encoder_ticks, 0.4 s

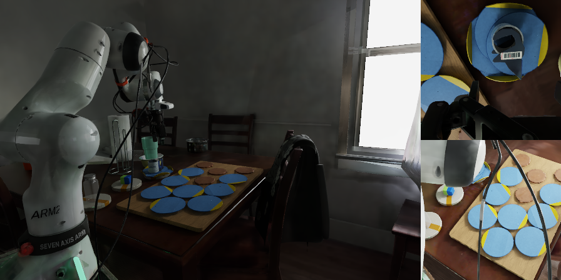R joints 21 35 21 -87 -15 121 59, 563 437 162, 2 0 -100, 20 98 1, 89. Camera -123 -622 437, 69 69 -21, 70 -71 -4
2292,2449,2287,1063,1879,3428,2718,89

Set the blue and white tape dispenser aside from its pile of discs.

2290,2479,2293,1112,1883,3391,2693,89
